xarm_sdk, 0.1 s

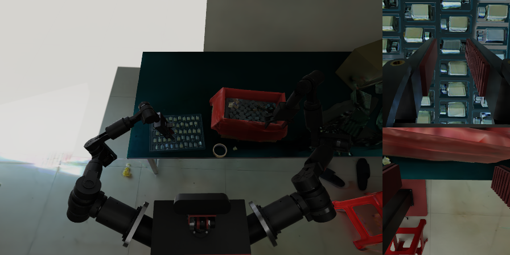R 452 -437 240, 2 0 -100, -1 -100 0, 86. L 498 143 57, 3 -32 -95, -100 -8 0, 32. Camera -127 37 1301, 48 -1 -88, -1 -100 1
right.set_servo_cartesian([451.6, -436.8, 240.3, -179.7, -1.1, -0.6])
right.set_gripper_position(850)
left.set_servo_cartesian([497.6, 142.9, 56.5, -180.0, -18.5, -85.6])
left.set_gripper_position(313)

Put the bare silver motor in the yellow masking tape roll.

right.set_servo_cartesian([451.7, -436.9, 240.3, -179.7, -1.1, -0.6])
left.set_servo_cartesian([498.8, 142.1, 53.7, -180.0, -18.4, -85.5])
left.set_gripper_position(321)
